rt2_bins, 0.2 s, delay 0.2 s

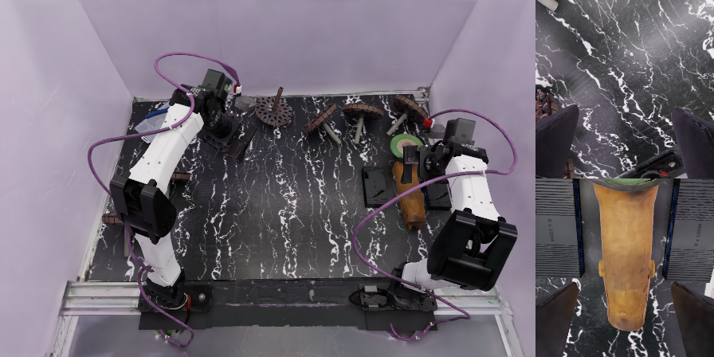R 304 -394 125, 48 -1 -88, -3 -100 0, 86. L 356 151 206, 26 -27 -93, -59 -80 6, 86. Camera -175 19 951, 51 3 -86, 0 -100 -3

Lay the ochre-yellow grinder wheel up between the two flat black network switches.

0 128 128 128 128 128 128 0 128 128 128 128 128 128 0
